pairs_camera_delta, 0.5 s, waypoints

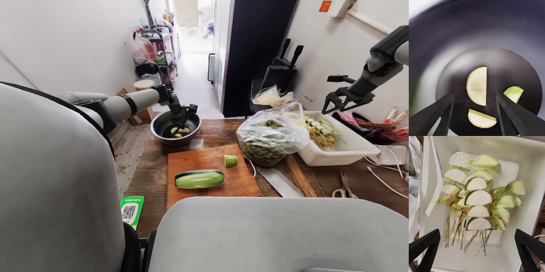R 542 -107 517, -4 57 82, 98 -16 15, 89. L -118 -66 700, 25 69 68, -8 72 -69, 53. Base. Camera 500, 0 -70 -71

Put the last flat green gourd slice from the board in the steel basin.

R: position x=+0 y=+0 z=+0 rotation rx=+0.1 ry=+0.0 rz=+0.0 grip=+1 | L: position x=-4 y=-56 z=-66 rotation rx=+0.4 ry=+0.1 rz=+0.3 grip=+36
